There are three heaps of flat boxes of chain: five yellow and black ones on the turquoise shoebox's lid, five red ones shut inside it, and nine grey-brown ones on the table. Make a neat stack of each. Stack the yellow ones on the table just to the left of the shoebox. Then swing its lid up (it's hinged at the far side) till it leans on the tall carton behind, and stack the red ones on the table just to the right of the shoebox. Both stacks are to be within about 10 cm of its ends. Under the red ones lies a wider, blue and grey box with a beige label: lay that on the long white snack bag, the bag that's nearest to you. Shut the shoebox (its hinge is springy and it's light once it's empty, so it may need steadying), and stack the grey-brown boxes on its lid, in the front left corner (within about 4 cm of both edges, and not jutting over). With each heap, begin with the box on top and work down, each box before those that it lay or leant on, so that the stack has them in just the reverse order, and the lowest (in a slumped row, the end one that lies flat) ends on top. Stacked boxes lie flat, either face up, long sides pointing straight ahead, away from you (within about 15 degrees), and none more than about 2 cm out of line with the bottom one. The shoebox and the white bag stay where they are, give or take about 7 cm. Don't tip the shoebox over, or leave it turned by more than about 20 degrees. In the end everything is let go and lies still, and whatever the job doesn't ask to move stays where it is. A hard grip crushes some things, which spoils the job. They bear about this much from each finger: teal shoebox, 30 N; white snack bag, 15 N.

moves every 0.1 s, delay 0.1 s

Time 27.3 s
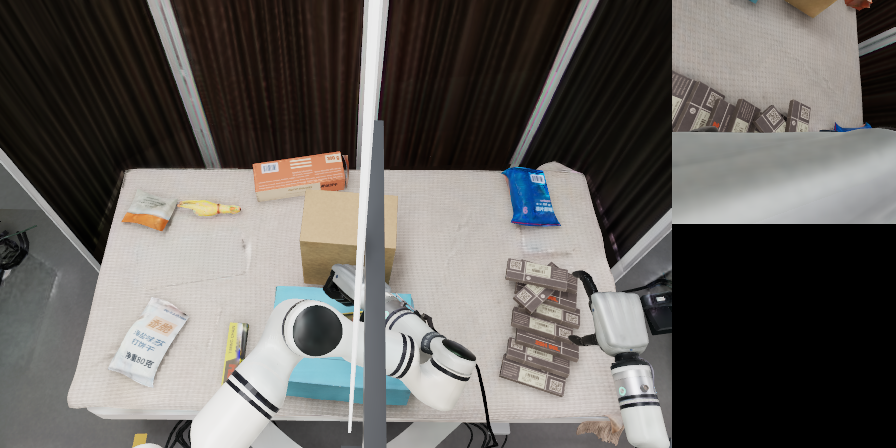C561 R604745345451571550502444583106e619679262 L499745344480597487475507596062e486666309

L500504500
L500509500
L500512500
L500512501
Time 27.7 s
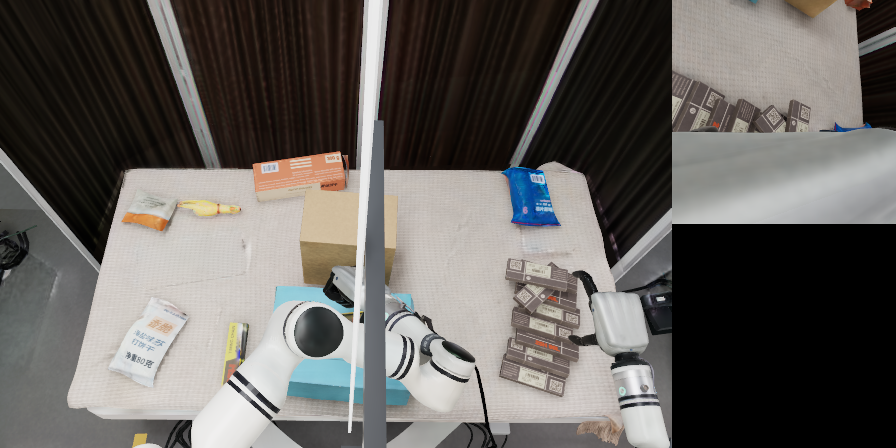C561 R604745345451571550502444583106e619679262 L498747344480597487475507596062e486668309

L500512501
L500512501
L500513500
L501513500
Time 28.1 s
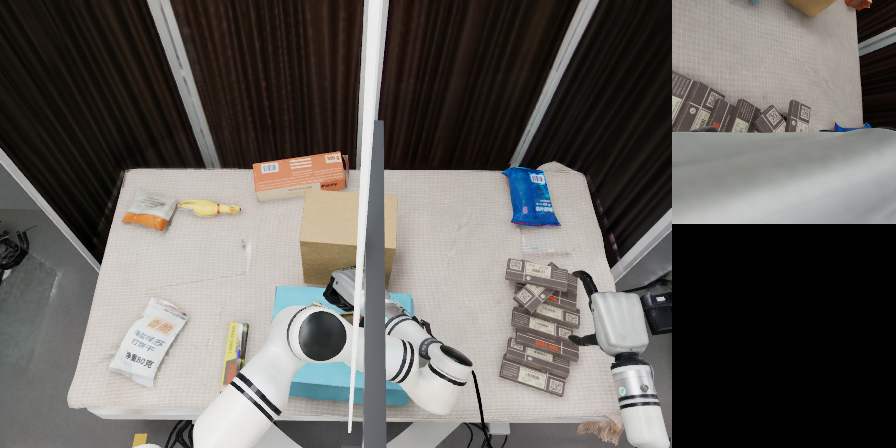C561 R604745345451571550502444583106e619679262 L498752344480597487475507596062e487672309

L501511500
L500509501
L500508501
L500508501
